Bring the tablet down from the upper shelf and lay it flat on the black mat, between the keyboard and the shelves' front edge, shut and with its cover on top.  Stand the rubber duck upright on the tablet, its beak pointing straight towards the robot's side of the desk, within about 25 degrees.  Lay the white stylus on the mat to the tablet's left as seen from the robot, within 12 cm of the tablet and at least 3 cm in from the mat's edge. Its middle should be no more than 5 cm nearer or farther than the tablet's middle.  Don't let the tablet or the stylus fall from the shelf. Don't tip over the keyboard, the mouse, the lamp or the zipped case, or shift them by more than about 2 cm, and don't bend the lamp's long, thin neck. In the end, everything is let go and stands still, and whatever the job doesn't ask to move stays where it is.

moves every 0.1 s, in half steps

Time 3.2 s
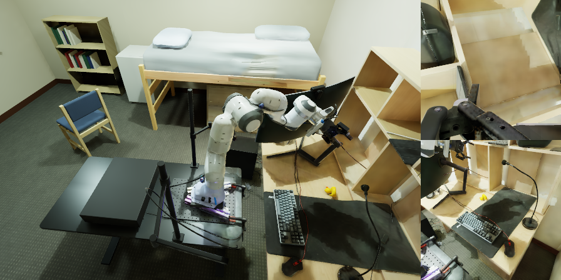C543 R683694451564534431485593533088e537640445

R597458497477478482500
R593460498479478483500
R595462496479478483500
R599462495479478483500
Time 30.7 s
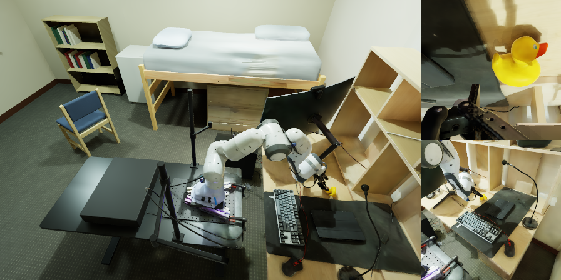C543 R696792453568569475534501594088e576671434

R548564496501492496500
R554560497501494496500
R557552498503496495500
R557546498
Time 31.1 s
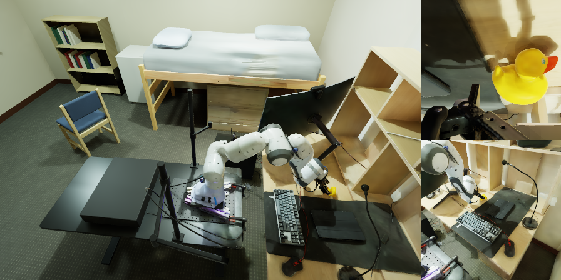C543 R700798452568569475533501595088e580678433

R548538498
R544536498
R540532497
R538530497
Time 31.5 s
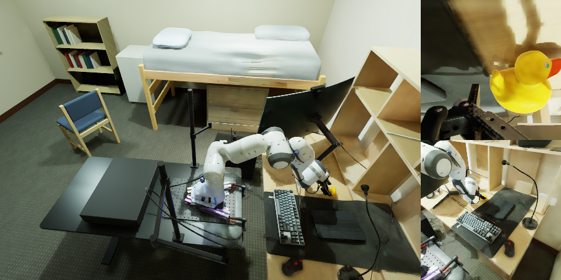C543 R704801451569569476533500594088e582683433

R536530498
R534530496
R534532496
R532530496
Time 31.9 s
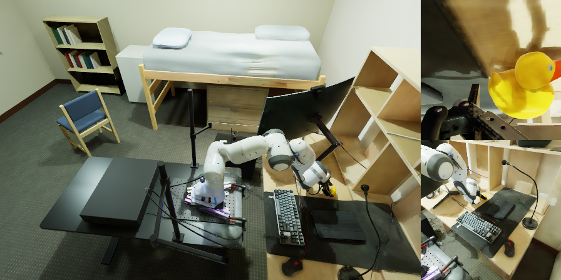C543 R706803451569568476533500594088e583686432

R528528497
R522524498
R520520499
R516518499
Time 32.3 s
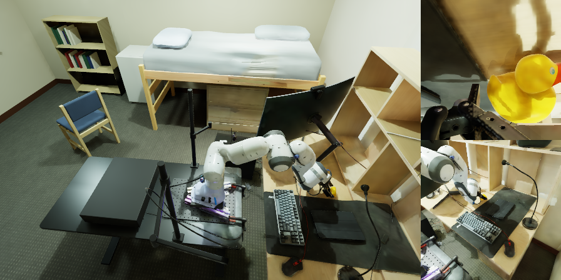C543 R707804451569568476532500595088e584688432

R516516499
R516516499
R514516498500496500460
R510512498500498500460
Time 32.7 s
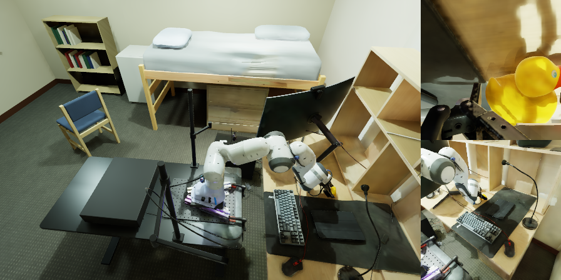C543 R709806450569568477531500595080e584689432

R506506499500498500460
R502500500500500500460
R500500502500500500460
R498502502500500500460
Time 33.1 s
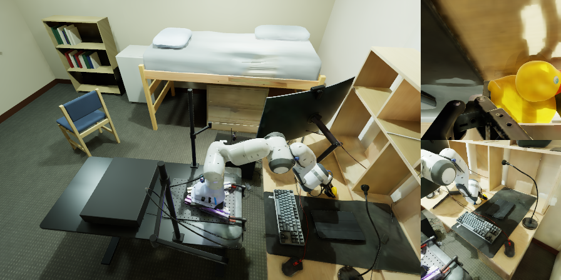C543 R710806450570568477531500595065e585691432

R498500502500500500460
hold
hold
hold
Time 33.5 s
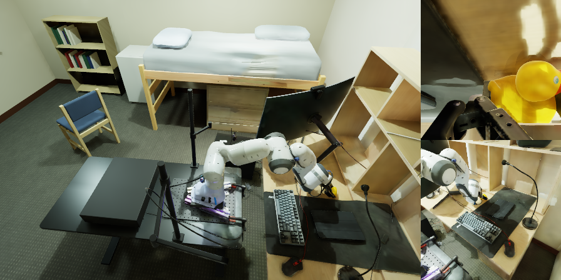C543 R710806450570568477531500595065e585691432

hold
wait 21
R496478499495496509490
R496456499491490516490
R493432493486484525490
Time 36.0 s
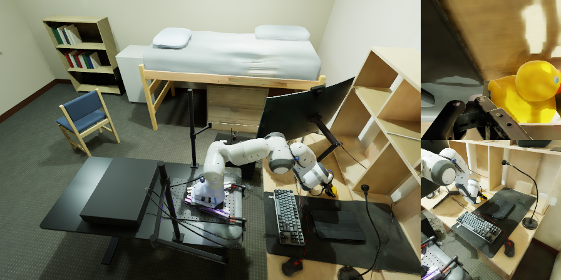C543 R709806451567570476528505596065e584690431

R492410489483478531490
R488414476482474536490
R483430460480472536490
R477454447478474538490
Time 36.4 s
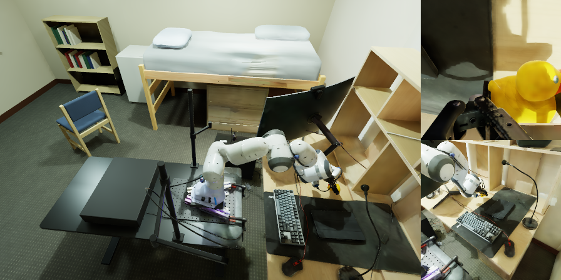C543 R709797448557579476514519597065e582684429

R474472444476474539490
R474480446478474538490
R477480447478474538490
R479476447478476538490
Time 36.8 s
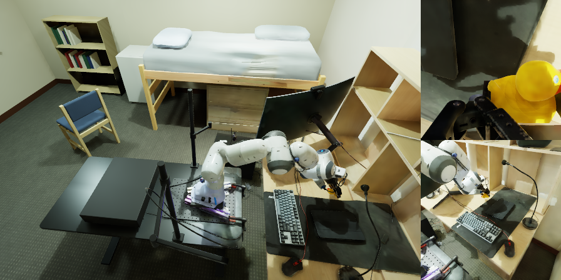C543 R704797441543586472496533594065e581683425

R483474446478476538490
R489472447480476536490
R493472446480476536490
R497474446480476536490
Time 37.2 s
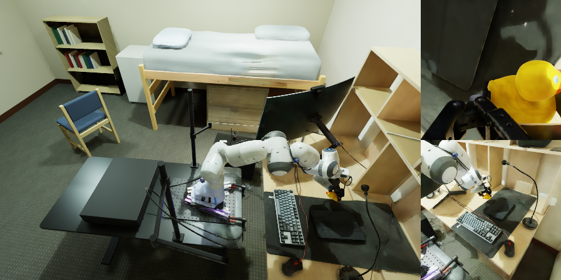C543 R699795433529589464476543587065e581683423

R499476445482476536490
R501482447482476536490
R503486449484476535490
R503490449484478535490
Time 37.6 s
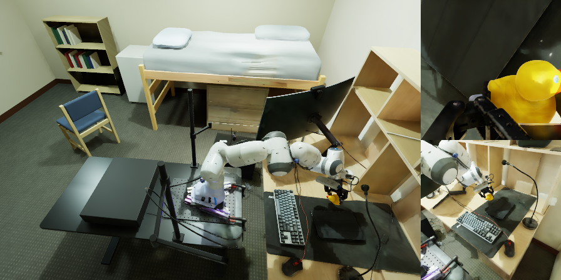C543 R696793425516588456455546576065e581684424

R506490450482478536490
R506490452482478536490
R506490454482478536490
R508490454482478536490
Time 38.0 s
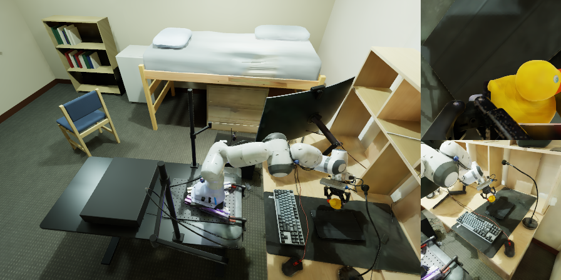C543 R692793418505585447437543564065e583688425

R508488450482478534490
R509488448480478534490e519542537
R508488444477476532490e517542538
R509486446477476532490
